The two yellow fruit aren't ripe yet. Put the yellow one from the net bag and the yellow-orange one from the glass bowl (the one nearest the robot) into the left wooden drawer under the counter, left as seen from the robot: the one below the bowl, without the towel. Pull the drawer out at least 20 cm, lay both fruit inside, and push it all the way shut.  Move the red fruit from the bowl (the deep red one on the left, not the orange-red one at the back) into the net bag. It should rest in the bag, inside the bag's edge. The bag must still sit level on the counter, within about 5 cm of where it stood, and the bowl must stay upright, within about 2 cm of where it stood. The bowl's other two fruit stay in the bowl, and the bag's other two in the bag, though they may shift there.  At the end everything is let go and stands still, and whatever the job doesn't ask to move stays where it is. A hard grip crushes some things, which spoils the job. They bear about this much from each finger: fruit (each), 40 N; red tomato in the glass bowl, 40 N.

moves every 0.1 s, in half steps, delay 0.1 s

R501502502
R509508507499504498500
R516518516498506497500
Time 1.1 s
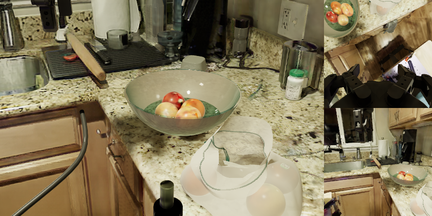C527 R457543402502600503498503400085

R528530528497512495500
R538546540498516492500
R545562553497522490500
R551576567496526486500
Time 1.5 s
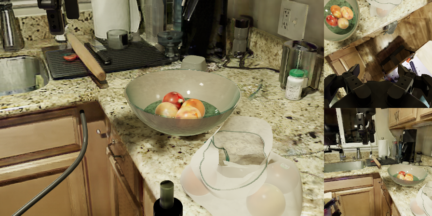C527 R461546406505600502493502400085

R552590581497532483500
R551604595499536482500
R545616608500538479500
R535626619503542477500
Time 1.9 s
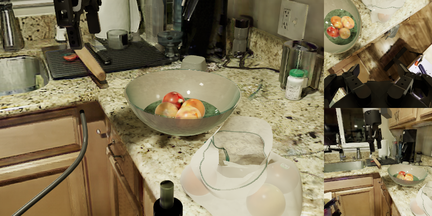C527 R467555414511599500482502402085

R524634627506544475500
R507640635510546473500
R491646638514548473500
R473650636517550474500
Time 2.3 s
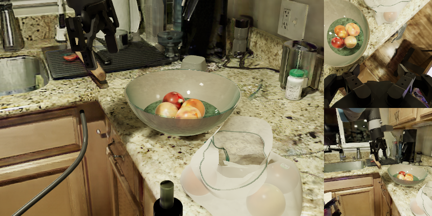C527 R471572432522598499462507408085

R456650635522550473500
R439650629526550473500
R422646620529550474500
R407640610534548475500
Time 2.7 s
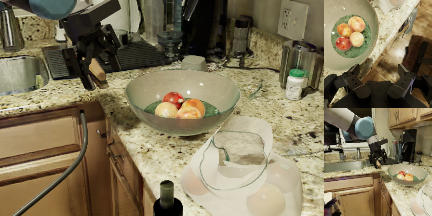C527 R466590448533594502446521419085

R397634598535548477500
R389626584539546479500
R385616570540542481500
R385606556540540486500
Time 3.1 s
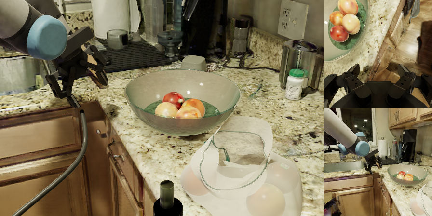C527 R455603459542591508435536433085

R385596542540536488500
R391584532539532491500
R398574520535530493500
R409562512532526495500
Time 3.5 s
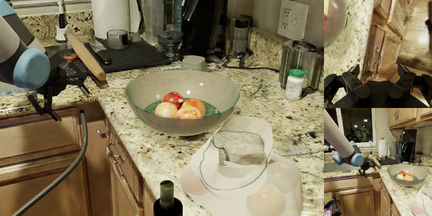C527 R442615466548586515428549451085

R422550506527522495500
R438540501521516497500
R455528499515512498500
R470520497511508498500
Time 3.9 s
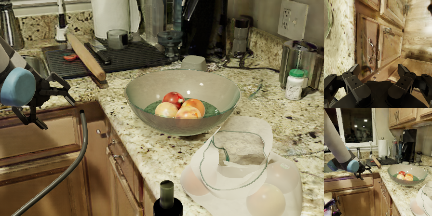C527 R432622467552583521425556465085

R484512496506504499500
R490508494
R495506496
R497504495
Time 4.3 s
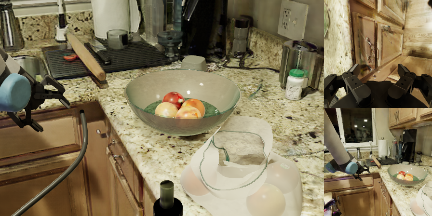C527 R430623467553582523425557468085

R498504497
R498502497
hold
hold
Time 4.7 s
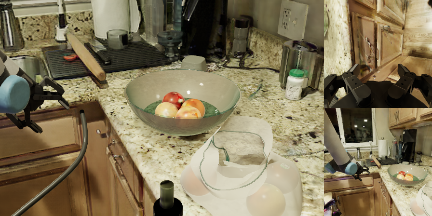C527 R429623467553582523425558468085

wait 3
R505502504
R515512514502500496500
R530526527504500491500
R548542539507498484500
R562558547510498478500
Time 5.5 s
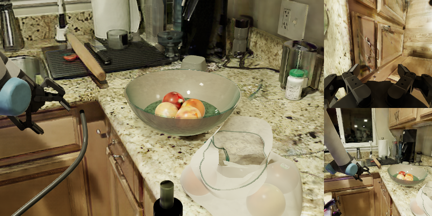C527 R431625468555581523426559468085

R573574550513498474500
R579586544513500471500
R578594533515500470500
R572596520513502471500
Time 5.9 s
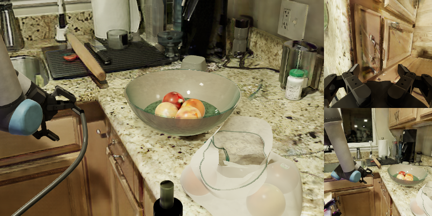C527 R440634474563573527433568471085

R564590506512502472500
R552578497509502476500
R538560494508502482500
R525540495505502488500
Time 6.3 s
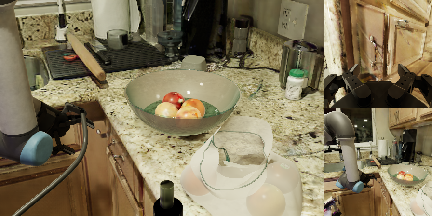C527 R446644475570565530440576474085

R517522497503502494500
R509512499
R507504500
R505502501
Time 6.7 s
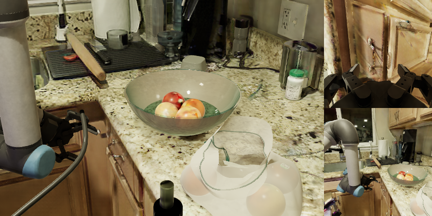C527 R448648474572562530443578476085

R504500502
hold
hold
hold
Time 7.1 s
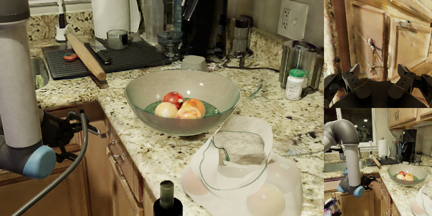C527 R448648474572562530443578476085

hold
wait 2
R511504503500498500460
R520508507500498500460
R521508508500498500460
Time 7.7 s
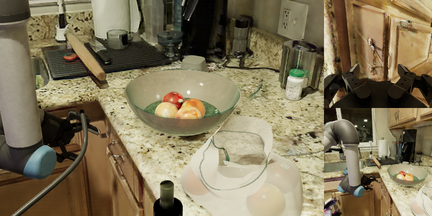C527 R449648474572562531443579476085

R528510512
R531512514500500500460
R525510511500500500464
R529512513500500500476
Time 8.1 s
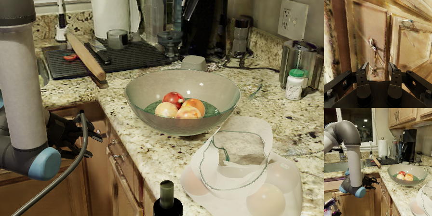C527 R453649476572562531443579476045

R531514514500500500476
R525512511500500500488
R528516512
R529518513
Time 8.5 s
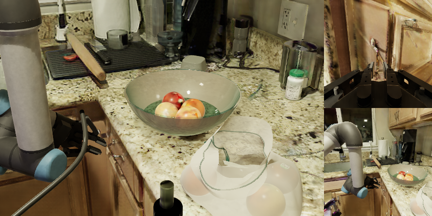C527 R456650477573562531443579476021

R523514512
R526518513
R529520513
R522518510
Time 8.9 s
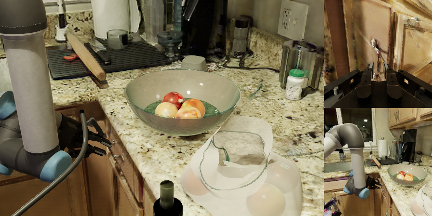C527 R459652478573562531443579476021

R519518509
R517516509
R514514508
R510510506
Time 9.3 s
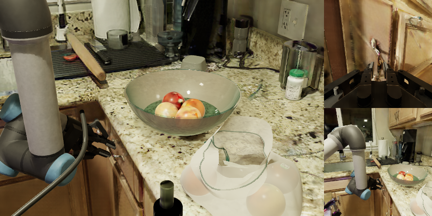C527 R462654480573562530443579476021

R508508505
R504504502
hold
hold
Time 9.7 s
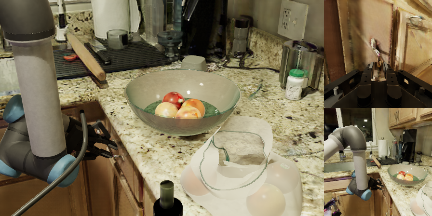C527 R463655480573562531443579476021

R500502500500498500478
R500502500500498500478
R500502500500498500478
hold
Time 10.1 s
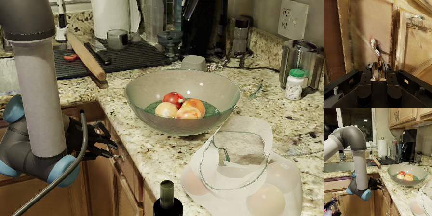C527 R463655480572562531443579476010

R497502499500500500490
R495502499500500500490
R495502499500500500490
R495502499
R495502499
R495502499
R495502499
R488502495
R482502492
R471502489498500504490
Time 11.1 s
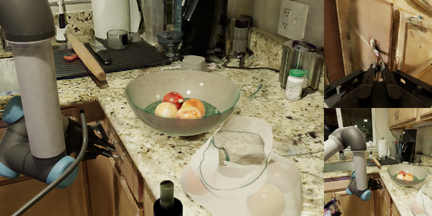C527 R462655480573561531444579476010

R463502485498500508490
R458502483495500512490
R458502483495500512490
R457502481494500513490
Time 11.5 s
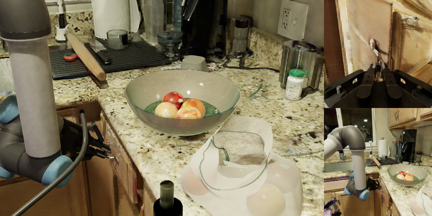C527 R458655478571563530441577476010

R457502481494500513490
R454502481492500514490
R453502479493498516490
R451502480493498516490
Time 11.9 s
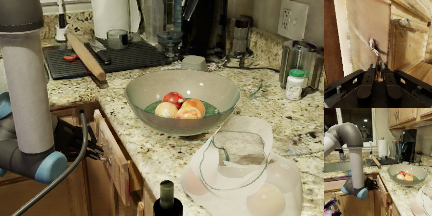C527 R453655476568567529438574474010

R457502481494498513490
R457502481494500513490
R457502481492500514490
R454502481492500514490
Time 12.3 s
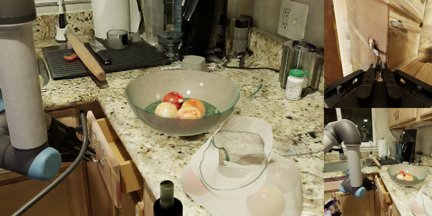C527 R448656473564571528434570472010

R453502479493500516490
R451502480493500516490
R457502481494500513491
R457502481494500513491
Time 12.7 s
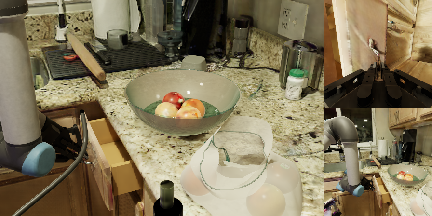C527 R442656471560576526430565471009

R457502481492500514491
R454502481493498516491
R451502480493498516491
R451502480493498516491
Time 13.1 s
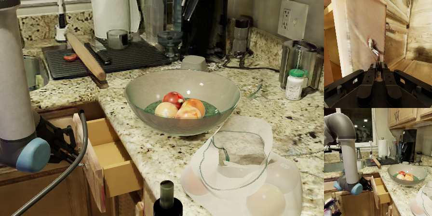C527 R438656469557579524427562470009

R457502481494500513491
R457502481494500513491
R454502481494500513491
R453502479494500513491
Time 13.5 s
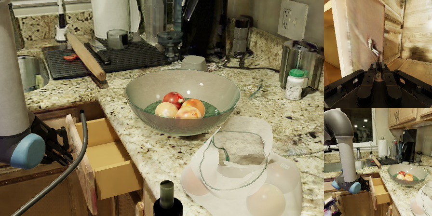C527 R433656467553582523424557468009

R451502480494500513491
R450502478494498513491
R455502482494498510491
R454502481496498509491
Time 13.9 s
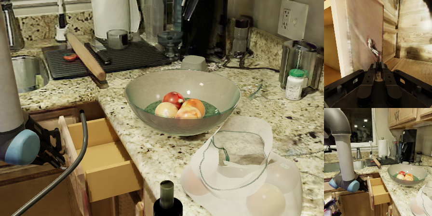C527 R427656465548585521422553467008

R454502481497500506491
R454502481
R451502480
R451502480
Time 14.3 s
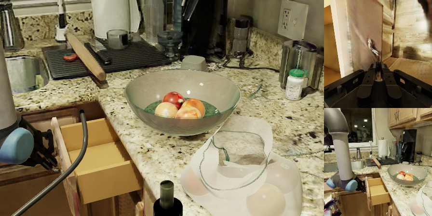C527 R423656463547586520421551467008

R454502481
R454502481
R454502481
R454502481
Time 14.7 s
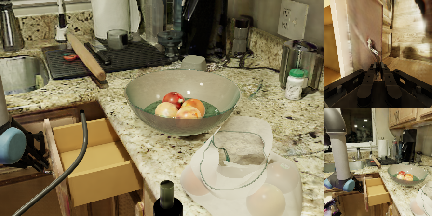C527 R418656461547586520420551467008

R451502480
R451502480
R457502481
R460502484
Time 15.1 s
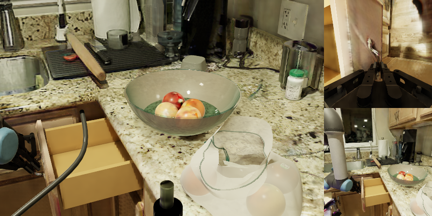C527 R412656458547586520420551467008

R466502485
R475500489498498501514
R482500492498498501507
R482490492498498501508
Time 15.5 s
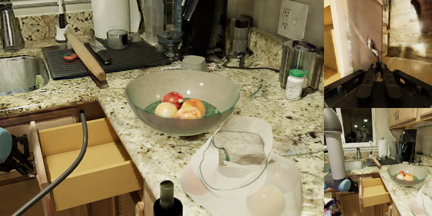C527 R409656457547586520420551467008

R482480492498498501508
R470452488498500501516
R458428480498500501516
R465400484498500501537
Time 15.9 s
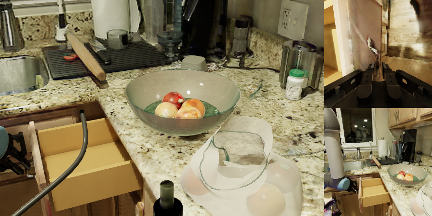C527 R406652456546586520421551466016

R473380486498500501537
R492358491498500501540
R508344493498500501540
R539342500496500505540
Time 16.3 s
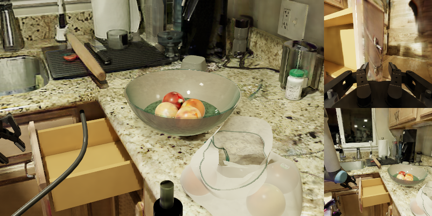C527 R403640455546586520420550466049

R565346504494500510532
R594362510491500517520
R618374514491500519514
R634384519490500522500
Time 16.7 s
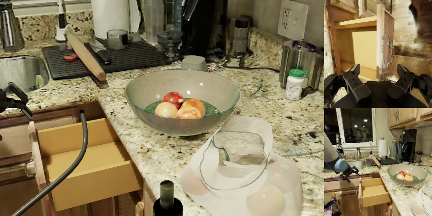C527 R410622456543588519419547465084

R642390521491500524500
R611418516492500518500
R614418516492500518500
R617418517492500518500
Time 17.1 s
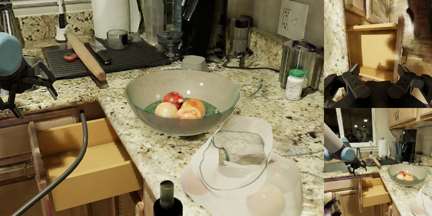C527 R425609458535592515415538464085

R629410519492500521500
R639404520490500522500
R644400520491500524500
R647398521491500524500
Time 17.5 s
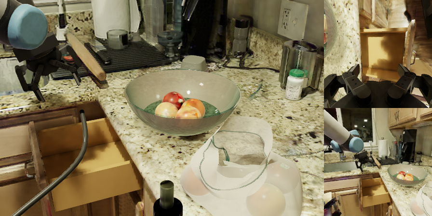C527 R440600461528595512412530462085

R610420514494500517500
R575444509495500512500
R543468502497500506500
R522484501
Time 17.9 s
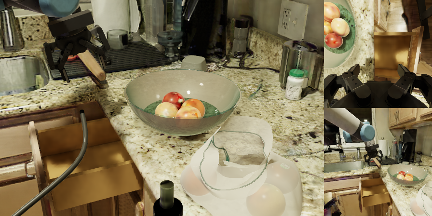C527 R455589464520598509410522461085

R511492498
R503496498
R502498499
hold
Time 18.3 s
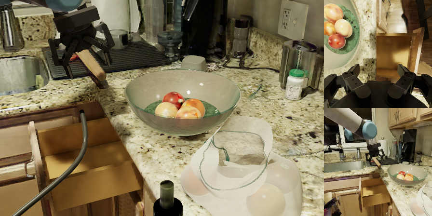C527 R456588464520598508410521461085

hold
hold
hold
R512500505499500503500
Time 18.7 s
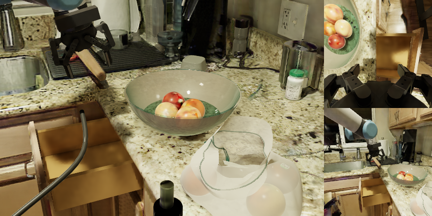C527 R456588463519598508410521461085

R548504518497500506500
R599508535493500511500
R657518547491500517500
R707530552490500522500
R739544547489500525500
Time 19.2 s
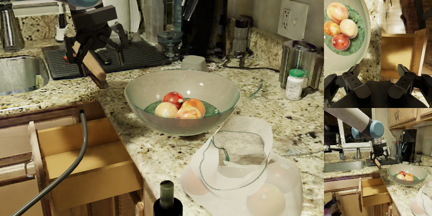C527 R469589468514599505409515461085

R691538534492500521500
R689546521492500521500
R668548510495500519500
R642542505496502516500
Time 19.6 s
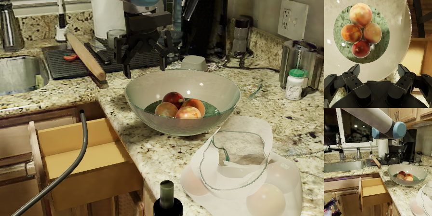C527 R491594472506600502408506460085

R600532501497502511500
R562520499499500505500
R532512500
R516506500
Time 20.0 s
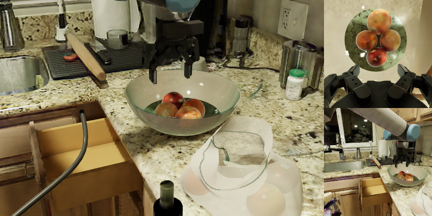C527 R505598472500600500408500461085

R507504500
R503502501
hold
hold
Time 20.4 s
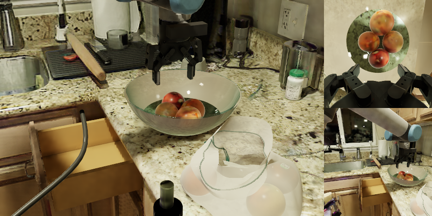C527 R506598472500600500408500460085

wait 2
R499512498500500500496
R499524498
R499526498
R501534497
R502540499
